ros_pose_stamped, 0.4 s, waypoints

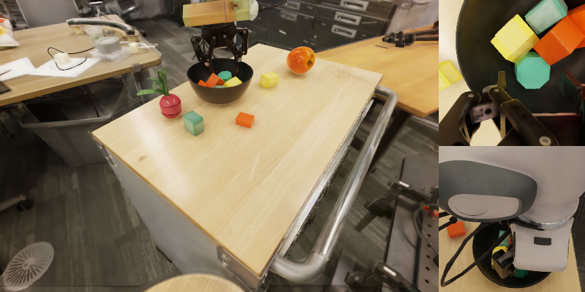R 702 -46 55, -11 -8 -99, 79 59 -13, 62. Camera 359 392 313, 46 -54 -70, -78 -63 -2
pose: {position: {x: 0.7018, y: -0.0458, z: 0.0548}, orientation: {x: -0.447, y: -0.892, z: 0.059, w: 0.030}}
gripper: {position: 0.0624}

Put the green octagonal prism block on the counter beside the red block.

pose: {position: {x: 0.7042, y: -0.0474, z: 0.0378}, orientation: {x: -0.447, y: -0.892, z: 0.058, w: 0.027}}
gripper: {position: 0.0622}
